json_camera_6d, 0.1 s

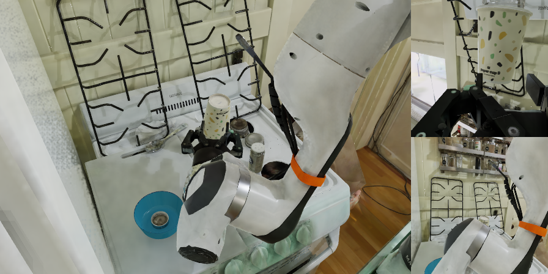R 24 -27 775, 12 -65 75, -99 -7 9, 56. Camera 681, 0 -74 -67
{"arm": {"position": [0.024, -0.027, 0.775], "rotation": [0.008, 0.759, 0.651, -0.993, -0.071, 0.094], "gripper": 0.056}}

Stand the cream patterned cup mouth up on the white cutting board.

{"arm": {"position": [0.027, -0.034, 0.785], "rotation": [-0.008, 0.681, 0.732, -0.994, -0.085, 0.068], "gripper": 0.087}}
